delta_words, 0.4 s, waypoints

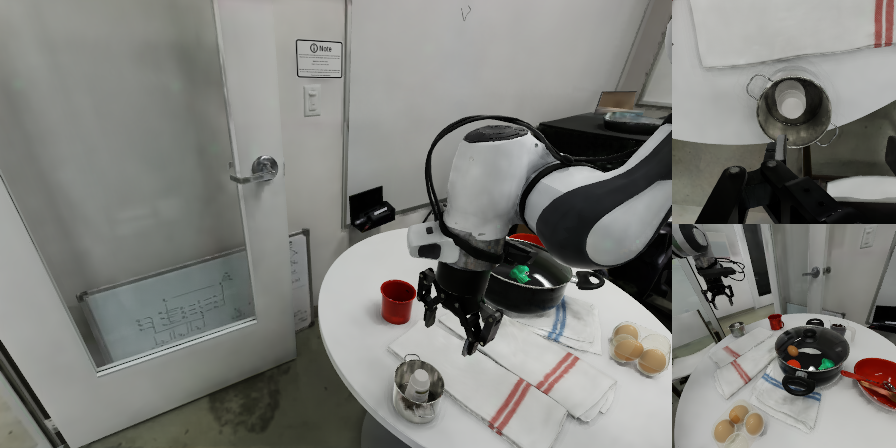R 192 420 397, 1 100 0, 58 0 -82, 69. Camera 612, 1 46 89, 100 -1 0

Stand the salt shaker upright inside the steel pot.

R left 3 down 1 tipaway 0 open 1
